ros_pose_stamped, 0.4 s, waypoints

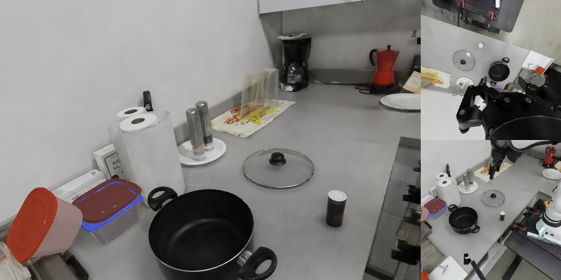R 369 175 543, 12 6 -99, -27 96 3, 87. Camera 258 596 529, 60 -66 -45, -78 -62 -13
pose: {position: {x: 0.3688, y: 0.1753, z: 0.5432}, orientation: {x: -0.134, y: 0.989, z: 0.024, w: 0.062}}
gripper: {position: 0.0870}

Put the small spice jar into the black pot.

pose: {position: {x: 0.3745, y: 0.1675, z: 0.5107}, orientation: {x: -0.134, y: 0.989, z: 0.020, w: 0.055}}
